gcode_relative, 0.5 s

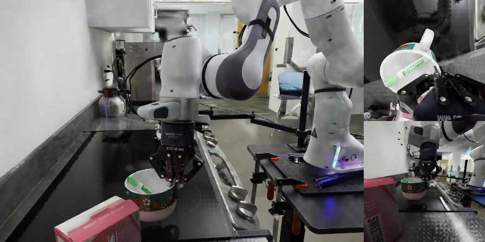R 559 301 98, 6 17 -98, -94 34 0, 6. Camera 581 823 424, -7 -96 -29, -100 7 0

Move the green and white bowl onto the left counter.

G91 G1 X-38.5 Y25.2 Z0.6 A-1.2 B0.6 C20.8 S0.1
